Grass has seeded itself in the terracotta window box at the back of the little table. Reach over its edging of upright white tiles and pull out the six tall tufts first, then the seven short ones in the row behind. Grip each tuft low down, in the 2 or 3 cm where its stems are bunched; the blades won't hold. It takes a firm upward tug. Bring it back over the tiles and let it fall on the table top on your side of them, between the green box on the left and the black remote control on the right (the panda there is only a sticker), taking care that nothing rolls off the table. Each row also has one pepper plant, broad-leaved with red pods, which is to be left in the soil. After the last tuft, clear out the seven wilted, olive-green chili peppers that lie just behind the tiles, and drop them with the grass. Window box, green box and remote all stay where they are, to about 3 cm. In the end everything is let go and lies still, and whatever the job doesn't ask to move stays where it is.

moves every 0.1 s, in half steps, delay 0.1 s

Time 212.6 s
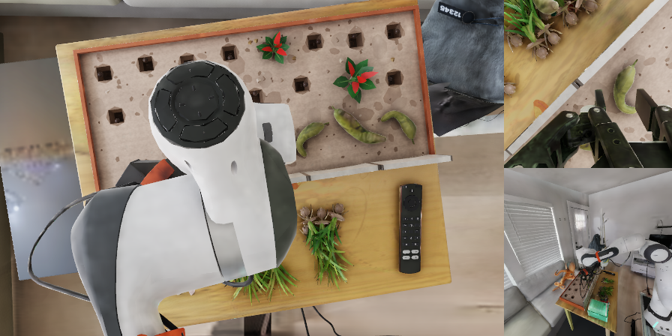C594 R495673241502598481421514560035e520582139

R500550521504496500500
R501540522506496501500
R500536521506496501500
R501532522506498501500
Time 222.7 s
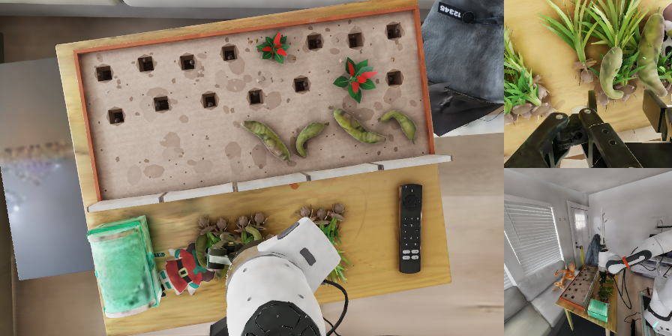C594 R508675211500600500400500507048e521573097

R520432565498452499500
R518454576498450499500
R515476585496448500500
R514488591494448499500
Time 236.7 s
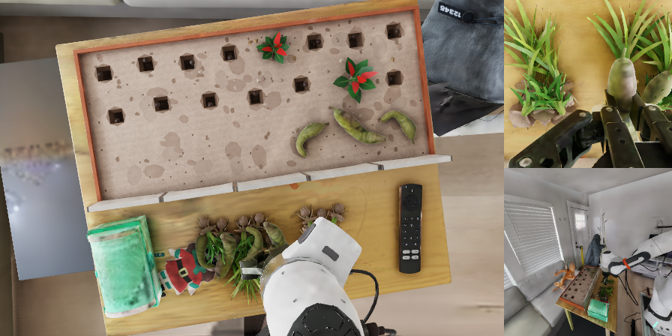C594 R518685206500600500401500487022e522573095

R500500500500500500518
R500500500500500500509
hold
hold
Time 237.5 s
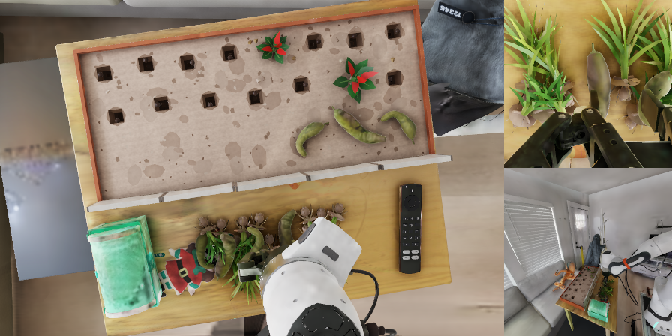C594 R518685206500600500401500487044e522573095

hold
R501478503500504500500
R500456504500506500500
R505424519500520500500
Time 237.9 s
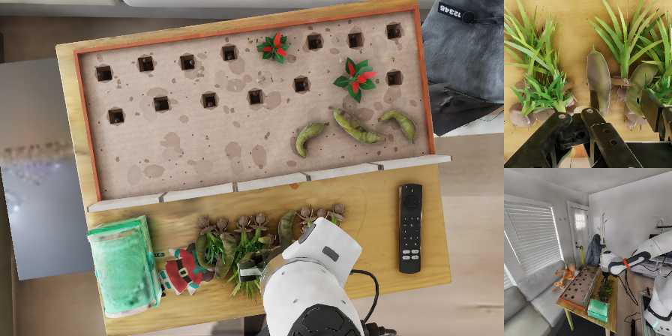C594 R518684207500600501401500487044e522573095

R508398530498534499500
R514396552496546500500
R516408567496550500500
R517434582493552500500
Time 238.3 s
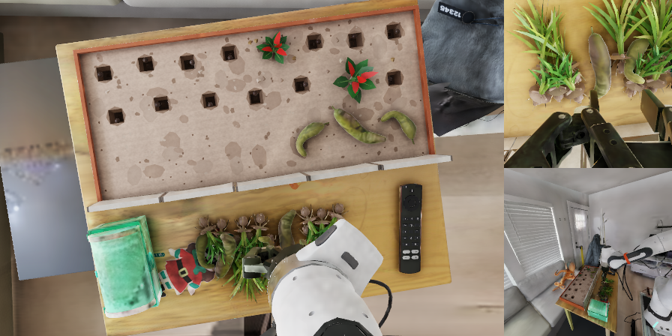C594 R520671211500600503400500501044e522573093

R518458592491554499500
R517480601488554500500
R519494606488554500500
R519502611489554498500
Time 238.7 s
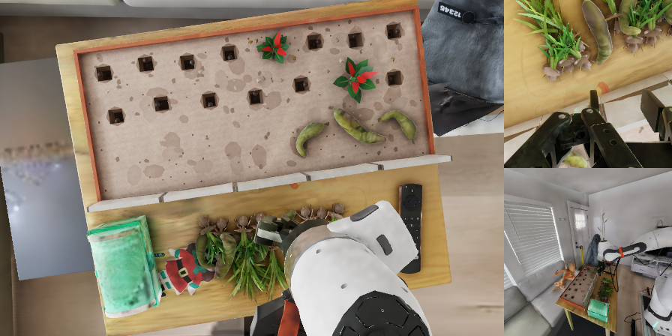C594 R523662222499600504403498526044e522573101

R520506612489554498500
R515506585490538497500
R516506579490534497500
R519504571490530497500
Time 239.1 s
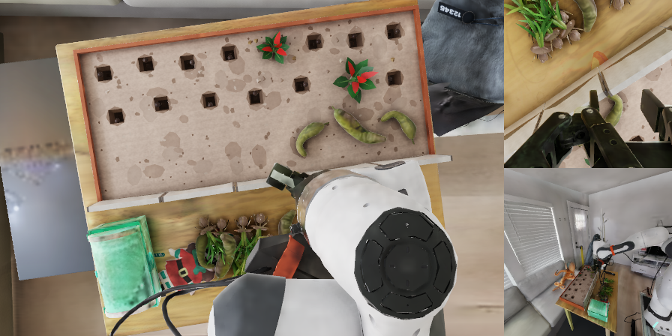C594 R526662234498600504411496545044e524574113

R518502568491530495500
R516504563491526495500
R512506547491520495500
R512508539491516495500
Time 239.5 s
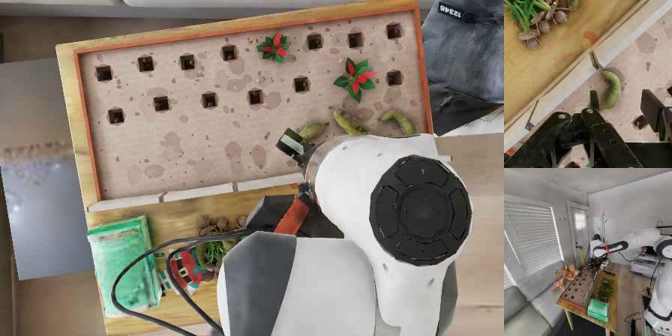C594 R528662244497600504418496557044e525576122

R512506535491514495500
R512504530491512495500
R511504529492512493500
R512506528492512493500
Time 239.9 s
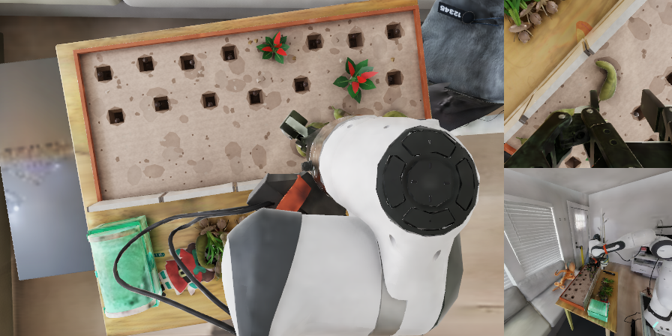C594 R529662248497600503421496561044e526577126

R510508527492512493500
R510508527491512495500
R508508521491510495500
R509508517491508495500
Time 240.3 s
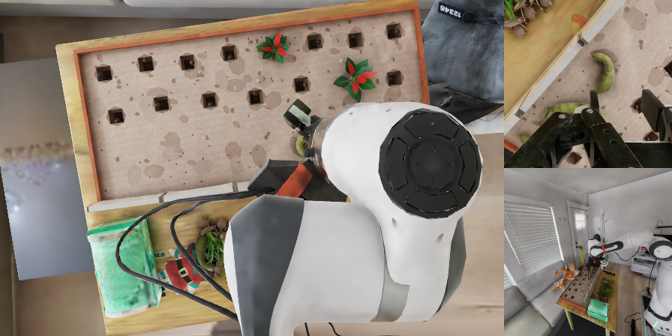C594 R529662251498600503423496564044e526578129

R507508511491506495500
R507506509491504495500
R506506506492504493500
R506506506492504493500
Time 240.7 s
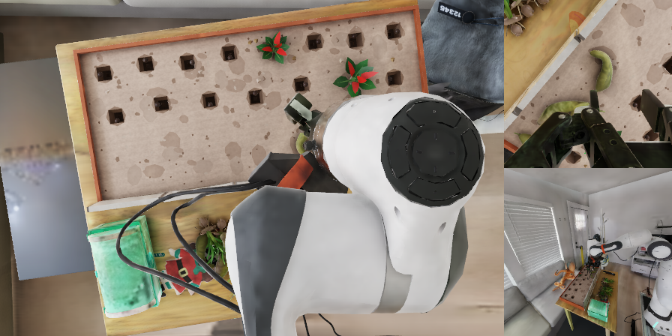C594 R530662252498600502424497564044e526578131

R503508506494504494500
R499506506
R497504505
hold
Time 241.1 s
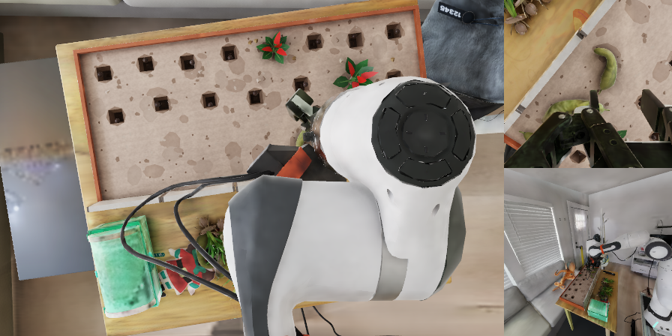C594 R531663252500600500425500566044e527579133

hold
R499496497
R500498496
R500498496
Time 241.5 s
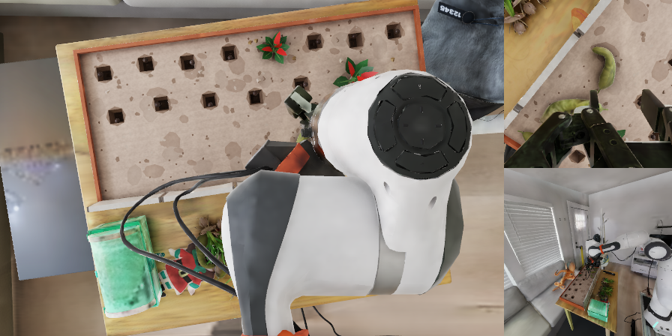C594 R530663253501600499425501566044e527580134

R500498496
R500500496
R500500496
R500500496
R500500496
R500500496
R500500496
R500500496
R500500496
R500500496
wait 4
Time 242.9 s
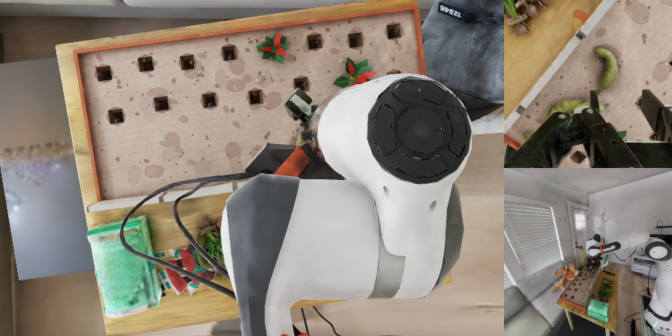C594 R530663252501600499425501566044e527579133

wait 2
R501522503
R499544502
R501570503
R501582505
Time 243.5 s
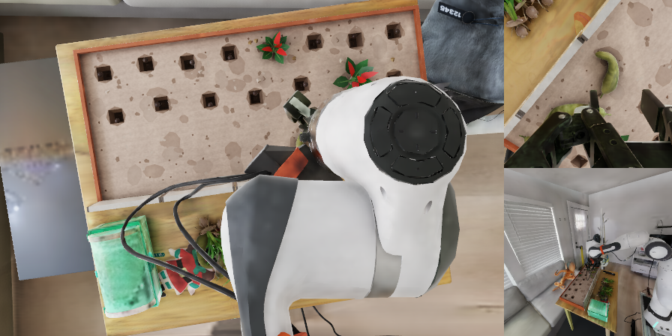C594 R530665252501600499425501566044e527579133

R502580508
R503572511
R502560513
R503548515
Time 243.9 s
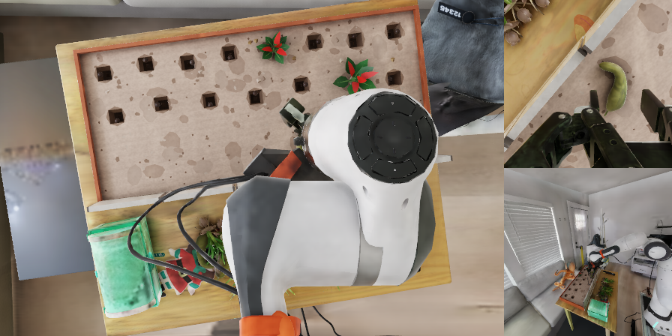C594 R530676250500600498425501566044e527580134

R503536515
R502530517
R502528517
R502528517
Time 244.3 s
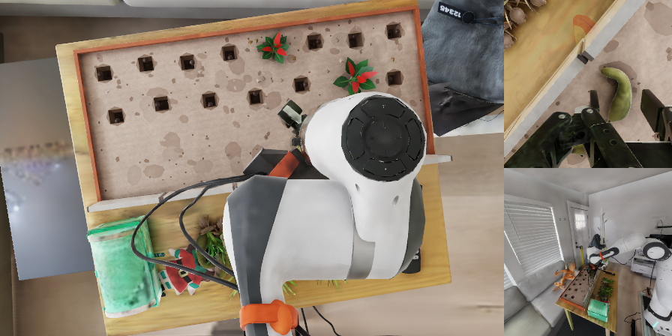C594 R530681250500600498425501566044e527580135

R503530515
R503530515
R503528515
R502520517
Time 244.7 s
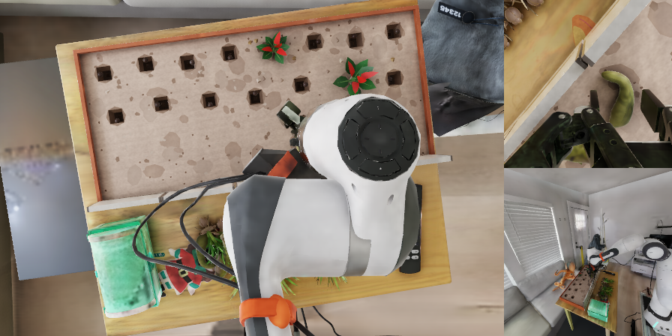C594 R530684250500600499425501566044e527581136

R502516517
R502510517
R504510516
R504510516
R504510516
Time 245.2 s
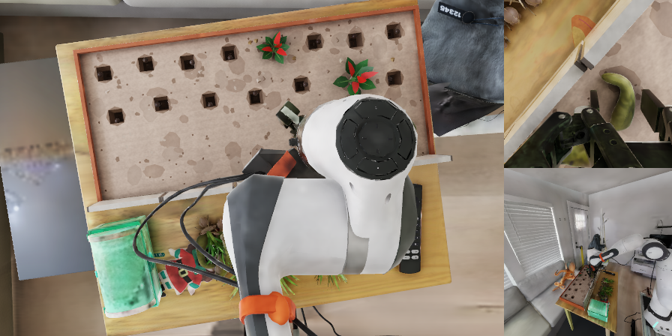C594 R530685250500600499424501566044e527581137

R501508514
R500506512
R499502509
R500498507
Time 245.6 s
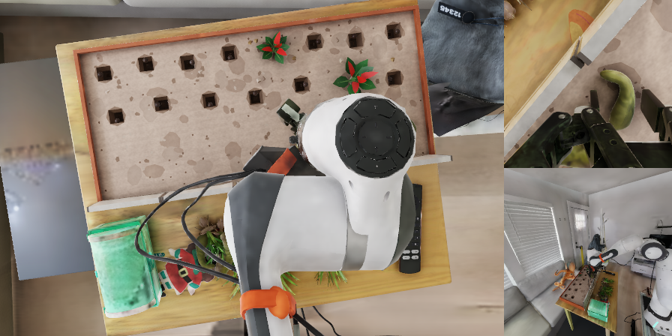C594 R530686251501600500424501566044e527581137

R501496505
R500496504
hold
hold
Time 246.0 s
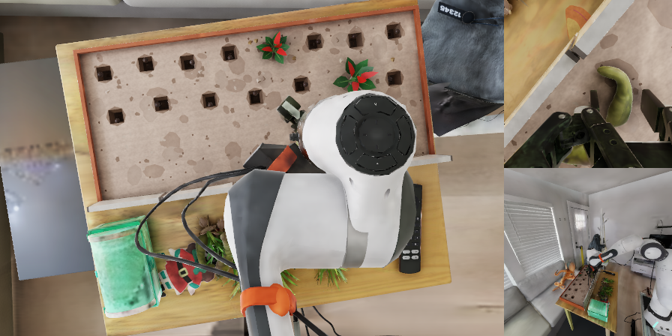C594 R530686252501600500425500566044e527582138

hold
hold
R500500496
hold
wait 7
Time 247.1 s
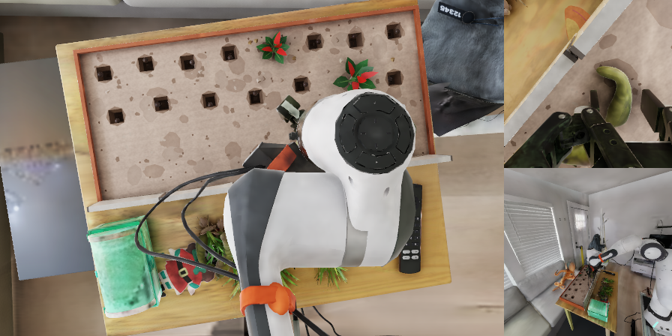C594 R530686252501600500425501566044e527582138

hold
hold
R500498500502500501460
R500498500502500501460
R500498500502500501460
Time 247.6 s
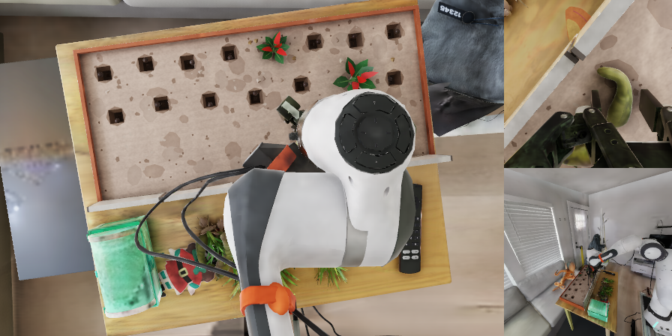C594 R530686252501600500425501566036e527582138

R500498500502500501468
R500498500502500501479
R500498500502500501486
R500498500502500501486
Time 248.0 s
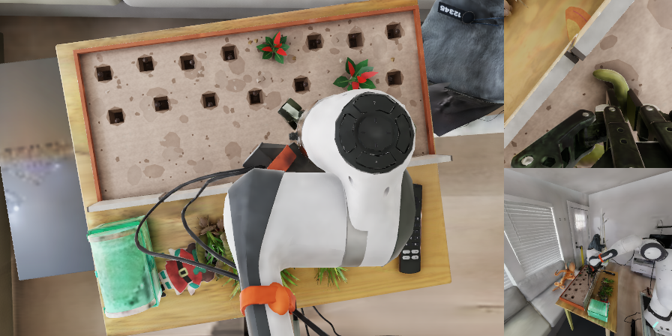C594 R530686252501600500425501566013e527582138

R500498500502500501486
hold
hold
hold
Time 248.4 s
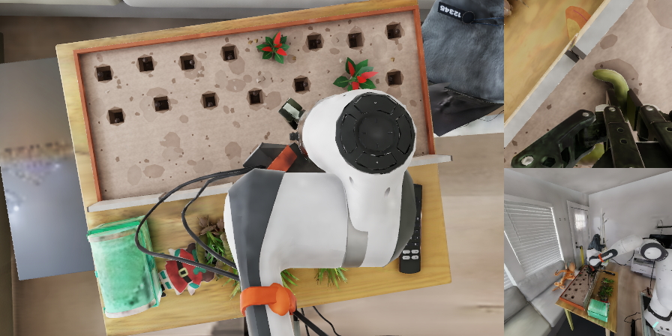C594 R530686252501600500425501566013e527582138

hold
hold
hold
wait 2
R498476499
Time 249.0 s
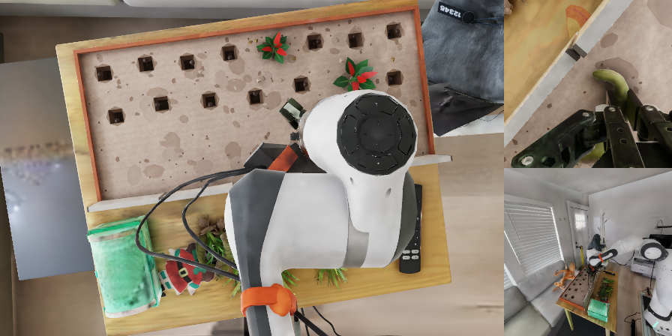C594 R531686252501600500425500566013e527582138

R498452499
R498408492499494502490
R498372483497490501490
R498354457495478501490
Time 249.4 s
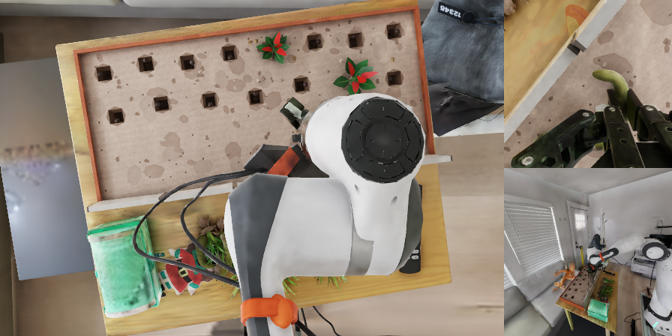C594 R530680252500600502425499566013e527580135

R495352434496470500490
R493396413495466501490
R494438399496468500490
R493476389495468501490
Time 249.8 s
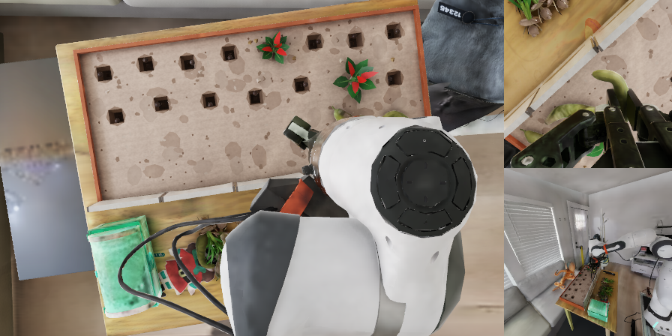C594 R530660245500600502417499555013e525576124

R495498409493476500490
R496508407494476499490
R497510406496474500490
R495512397497470501490
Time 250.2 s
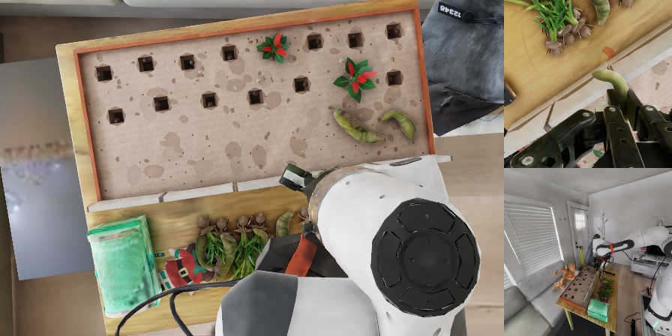C594 R529658233500600501410500544013e524574112

R497508417500476500490
R497520422500476500490
R496536428502474501490
R495552425502472501490
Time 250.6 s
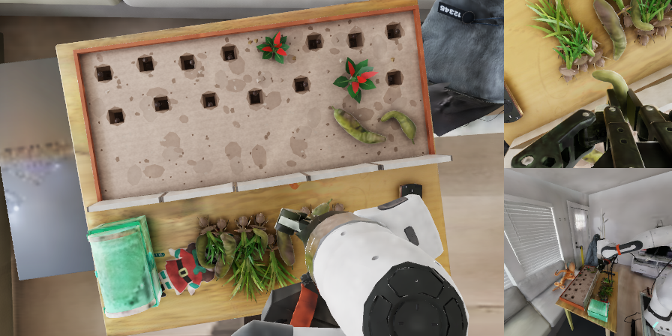C594 R528661220500600499405501533013e523573102

R496542444502478501490
R496552456502478501490
R495556469503478499490
R495562476502478501490
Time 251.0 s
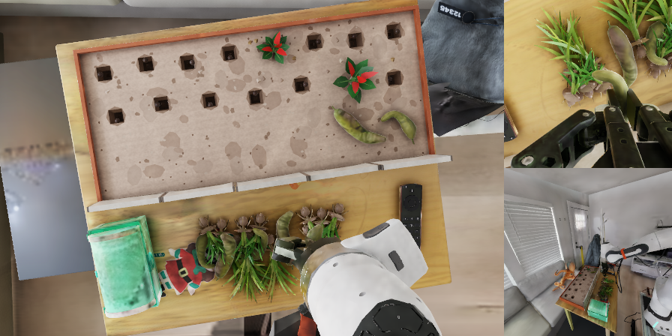C594 R528669211500600499402500522013e522573095

R495558481502480501490
R496542486502486501490
R497532494502488501490
R497524501503490499490
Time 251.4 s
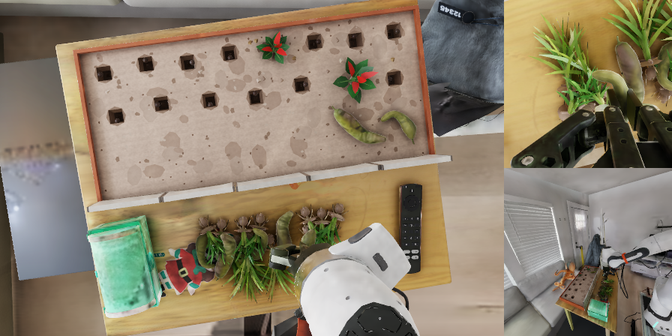C594 R528678208500600499401500514013e522573094

R498520503503490499490
R497518505502492501490
R497518505500492500490
R499518506500492500490
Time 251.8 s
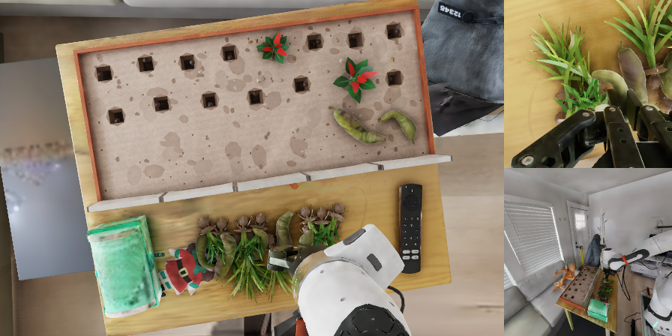C594 R528682207500600500401500511013e522573094

R498518508500492500490
R498516511500494500490
R497512512
R499508513
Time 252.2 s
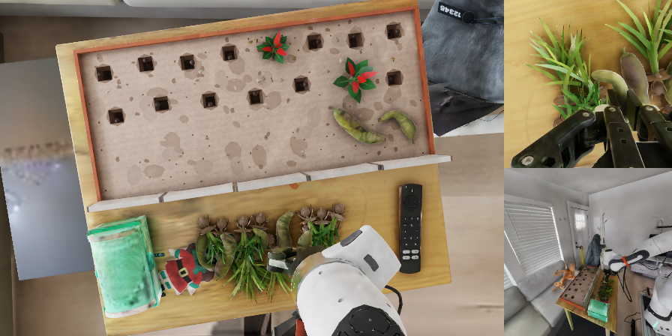C594 R528684206500600500400500510013e522573094

R499504513
R499504513
R498502515
R498502515
R499502513
R500500512
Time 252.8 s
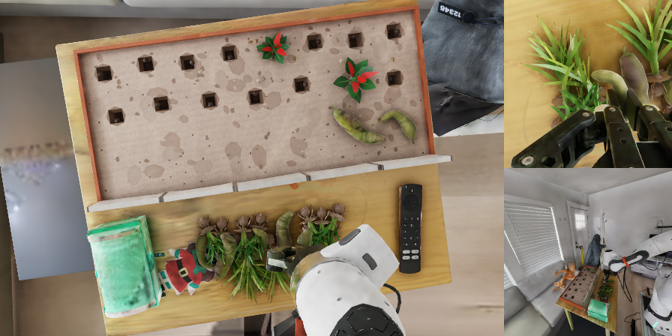C594 R528685206500600500400500509013e523573095

R501498510
R502498508
R502498504
hold
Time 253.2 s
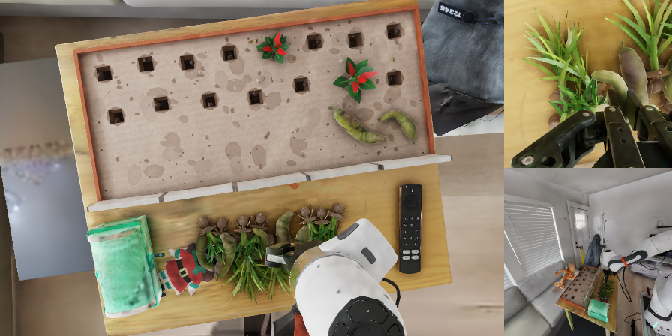C594 R527685208499600500400499508013e523573097

R504498498
R503498495
R502498497
R500498496
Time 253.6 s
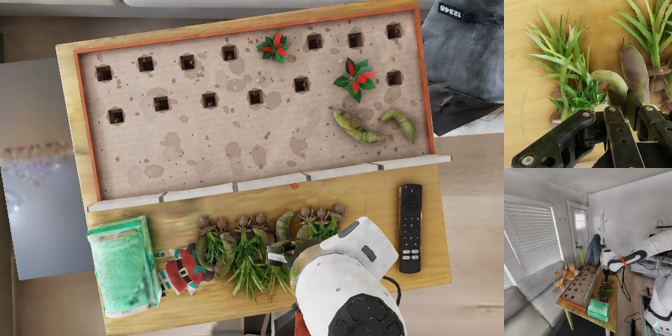C594 R528685208500600500400500508013e523573097

R500498496
R500498496
R500498496
R500498496
R500498496
R500498496
R500498496
R500498496
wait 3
R501498498500500500535
R500500500500500500535
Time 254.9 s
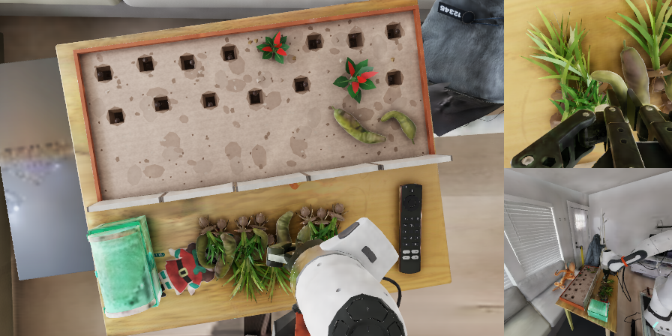C594 R528685208500600500400500508013e523573097

R500500500500500500534
R500502500500500500525
R500502500500500500515
R500502500500500500505
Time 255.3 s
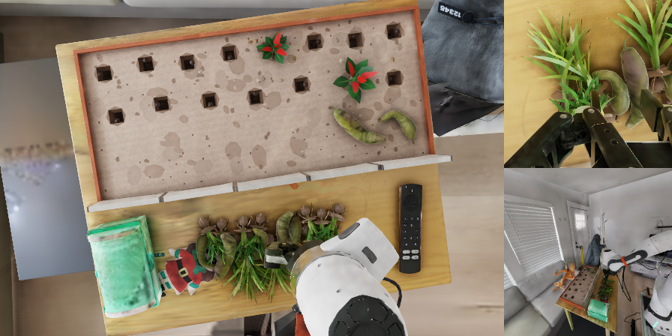C594 R528684208500600500400500508045e523573097

hold
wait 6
R501480503500496500500
R502456504500494500500
R508422521500478500500
